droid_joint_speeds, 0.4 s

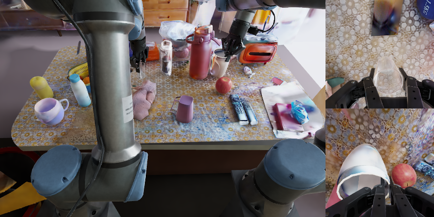R joints -85 -120 -84 -82 107 63, 598 -286 117, -29 26 -92, -86 -49 13, 8. L joints -91 -120 -96 -55 90 -62, 627 134 55, 0 0 -100, 86 -50 0, 46. Camera -219 33 657, 68 -1 -73, -2 -100 -1

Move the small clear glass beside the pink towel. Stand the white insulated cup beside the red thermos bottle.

[-0.24, 0.31, -0.23, 0.03, 0.10, 0.36, 1.00, -0.09, 0.24, -0.15, -0.09, 0.00, 0.17, 0.93]
